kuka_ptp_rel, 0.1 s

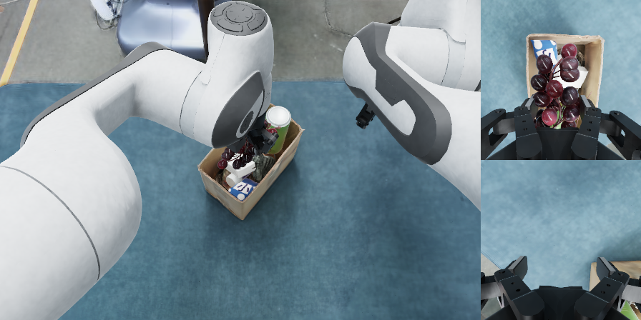R joints -7 19 2 -101 -1 121 81, 640 -307 240, 0 0 -100, -76 65 0, 85. L joints -22 17 -5 -105 -1 123 146, 560 -38 239, -2 -4 -100, 60 80 -4, 50. Camera 243 -35 885, 39 1 -92, 3 -100 0

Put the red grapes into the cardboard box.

R: GRIP(85.0)
L: PTP_REL {A1 0.01, A2 0.85, A3 0.06, A4 -0.61, A5 -0.07, A6 1.40, A7 0.26}
L: GRIP(10.6)
